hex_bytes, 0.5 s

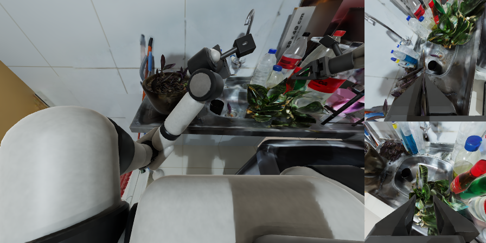R 503 199 470, -38 69 62, 92 19 34, 39. L 153 162 420, 60 47 64, 30 61 -73, 3. Base. Camera 421, 0 71 70, 100 -1 0

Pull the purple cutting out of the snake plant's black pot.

76082582E7D980E8268E37F18018068017CD7E4FA2800800800
